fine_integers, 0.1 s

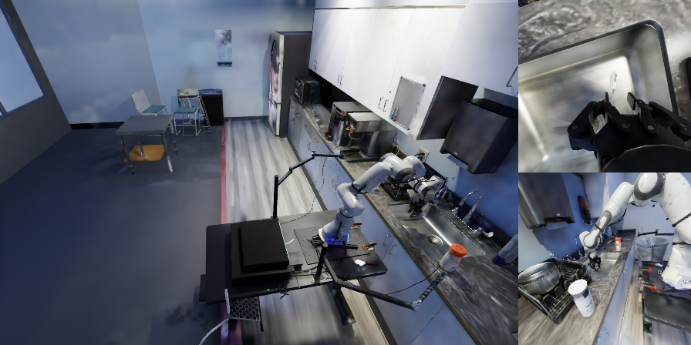R 599 51 -2, -20 5 -98, 38 93 -3, 48. Camera -796 -1037 1280, 16 81 -56, 98 -19 0
59938,5148,-186,-5688,-28780,-190,4794

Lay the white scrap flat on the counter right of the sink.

60970,5182,-682,-5654,-28794,-603,4817
